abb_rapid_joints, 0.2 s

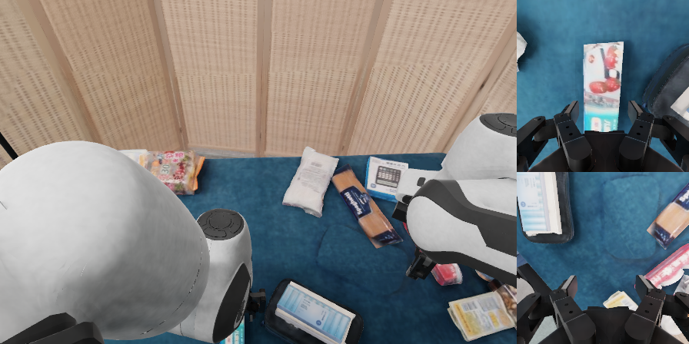R joints 10 -34 -14 -164 -11 130 -102, 329 -272 202, 0 -1 -100, 88 -48 1, 76. L joints 6 -8 -44 -171 -26 162 -63, 260 88 51, -4 -2 -100, 10 -100 1, 66. Camera -4 36 784, 68 1 -73, 3 -100 1
T_ROB_R: MoveAbsJ [9.5,-33.8,-14.4,-163.8,-11.1,130.4,-101.5], vmax, fine, tool0;
T_ROB_R: g_MoveTo 75.8;
T_ROB_L: MoveAbsJ [6.5,-7.6,-44.0,-170.6,-25.7,162.2,-63.0], vmax, fine, tool0;
T_ROB_L: g_MoveTo 65.7;

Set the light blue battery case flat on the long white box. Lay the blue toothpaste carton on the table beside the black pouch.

T_ROB_R: g_MoveTo 75.9;
T_ROB_L: MoveAbsJ [0.8,-29.3,-40.5,-171.1,-32.5,143.4,-57.8], vmax, fine, tool0;
T_ROB_L: g_MoveTo 65.8;
